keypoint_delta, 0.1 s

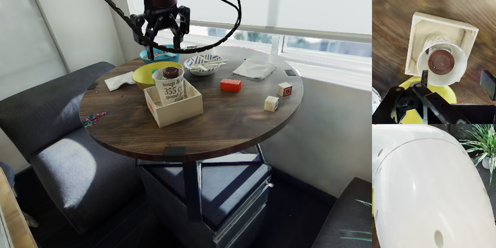R -77 189 559, -11 99 7, -82 -5 -57, 72. Camera 366, -7 59 80, 99 11 0

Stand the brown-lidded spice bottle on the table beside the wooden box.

R516503503498498502507502505
